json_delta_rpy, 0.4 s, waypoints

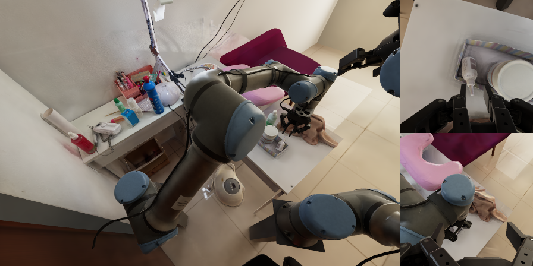R 369 -370 434, 49 0 -87, -1 -100 0, 87. L 395 -304 76, -20 13 -97, 47 88 2, 27. Camera -118 2 763, 56 16 -82, 16 -98 -8

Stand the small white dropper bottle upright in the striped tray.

{"right": {"position": {"x": 0.0, "y": -0.1, "z": 0.0}}, "left": {"position": {"x": -1.6, "y": -5.0, "z": -54.2}, "rotation": {"roll": -6.3, "pitch": -9.7, "yaw": -1.3}}}
